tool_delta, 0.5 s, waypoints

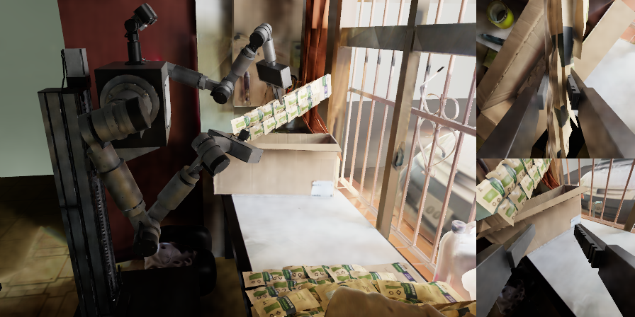R 50 365 1100, 47 32 82, 80 22 -55, 44. L 173 276 1439, 24 93 29, 55 11 -83, 17. Camera 717, 0 34 94, 100 0 0

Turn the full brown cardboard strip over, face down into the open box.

R501497500500500500501 L510450550482477534485
